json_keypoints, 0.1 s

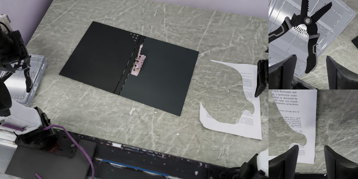R 319 -375 47, -1 1 -100, 1 -100 -1, 45. L 206 469 106, 26 21 -94, 62 -79 -1, 50. Camera -111 -5 712, 46 10 -88, 22 -97 0
{"right": {"points": [320.4, -375.3, 167.0, 318.3, -342.1, 47.2, 319.0, -407.2, 46.8]}, "left": {"points": [175.2, 443.8, 219.1, 227.7, 441.7, 105.7, 184.2, 496.8, 106.2]}}

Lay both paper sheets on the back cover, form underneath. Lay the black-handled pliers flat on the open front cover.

{"left": {"points": [171.8, 449.1, 213.5, 224.5, 444.4, 100.1, 181.6, 501.3, 100.2]}}
